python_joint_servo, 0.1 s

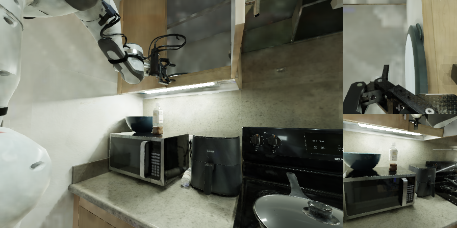R joints 6 -1 11 -96 -94 126 9, 717 43 663, 80 -61 0, 0 0 -100, 88. Camera -28 -300 374, 90 44 5, 44 -90 1
arm.servo_j([0.102, -0.014, 0.187, -1.678, -1.644, 2.199, 0.154])
arm.gripper.move(0.088)

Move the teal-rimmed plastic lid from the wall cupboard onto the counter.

arm.servo_j([0.105, -0.021, 0.188, -1.685, -1.644, 2.192, 0.154])
